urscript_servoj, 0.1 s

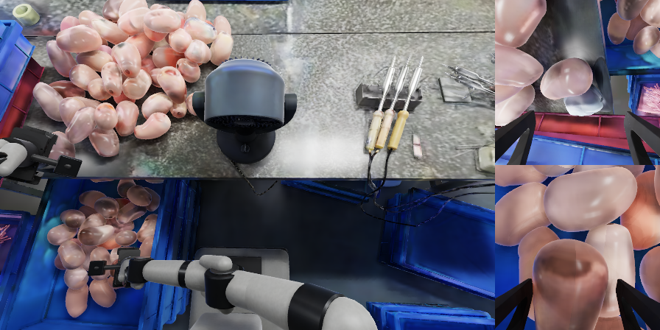R joints 4 -40 -101 -30 12 31 -7, 128 399 -198, -9 61 -79, 100 8 -5, 72. L joints -70 93 -66 -109 -21 1 -64, 403 460 162, 26 32 -91, -95 26 -17, 75. Camera 201 -62 705, 33 3 -94, 2 -100 -2
servoj([0.0658, -0.7035, -1.7690, -0.5236, 0.2179, 0.5385, -0.1276]) # right
rq_move(50) # right
servoj([-1.2284, 1.6169, -1.1548, -1.9050, -0.3622, 0.0112, -1.1127]) # left
rq_move(43) # left

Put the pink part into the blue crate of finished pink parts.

servoj([-0.0327, -0.6301, -1.7623, -0.6928, 0.3065, 0.6032, -0.0879]) # right
rq_move(47) # right
rq_move(40) # left
